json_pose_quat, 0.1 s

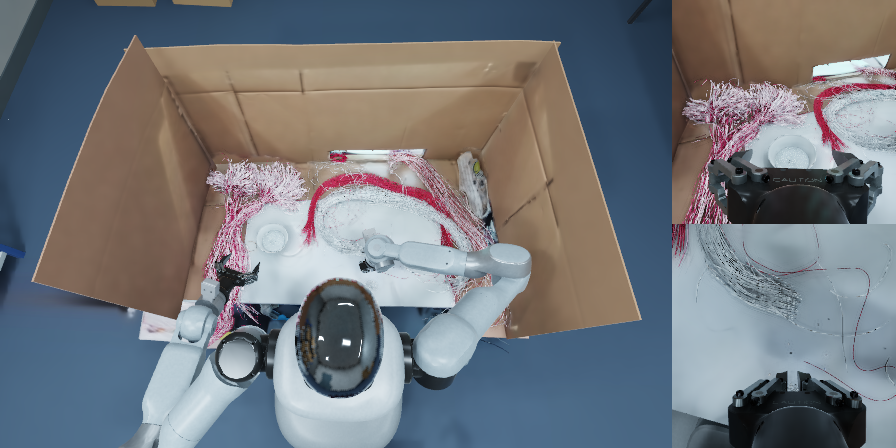R 316 -109 53, 2 1 -100, 27 -96 -1, 14. L 305 319 229, 79 -22 -56, -28 -96 -1, 101. Camera -17 3 1393, 36 1 -93, 3 -100 0
{"right": {"position": [0.316, -0.109, 0.053], "rotation": [0.005, -0.991, -0.135, -0.013], "gripper": 0.014}, "left": {"position": [0.305, 0.319, 0.229], "rotation": [0.062, 0.876, -0.126, 0.462], "gripper": 0.101}}

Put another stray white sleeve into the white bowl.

{"right": {"position": [0.305, -0.138, 0.035], "rotation": [-0.002, -0.991, -0.131, 0.000]}}
